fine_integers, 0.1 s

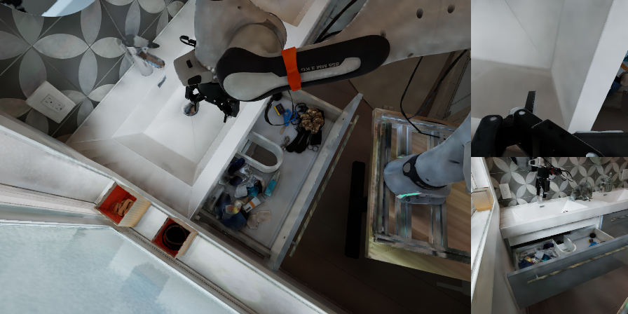R 702 23 121, 10 19 -98, -99 14 -7, 88. Camera 554 326 751, 7 -29 -95, -97 -23 -1
70165,2267,12122,-19320,22120,1151,8760

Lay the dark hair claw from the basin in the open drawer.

70305,-1753,10188,-19841,22210,509,8745
